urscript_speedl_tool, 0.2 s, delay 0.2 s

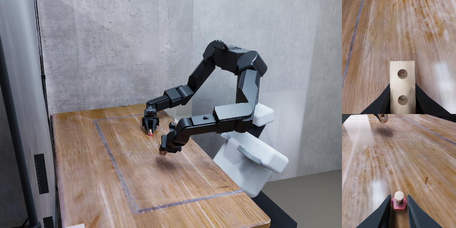R -119 777 1828, 4 37 -93, -100 0 -4, 25. L -36 732 1500, -46 67 59, 89 36 28, 29. Camera 798, 0 34 94, 100 0 0

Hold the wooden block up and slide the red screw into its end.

speedl(in_tool([0.002, -0.003, 0.001, 0.00, 0.00, 0.00]), a=5) # right
rq_move(201) # right
speedl(in_tool([0.000, 0.000, 0.000, 0.00, 0.00, 0.00]), a=5) # left
rq_move(255) # left
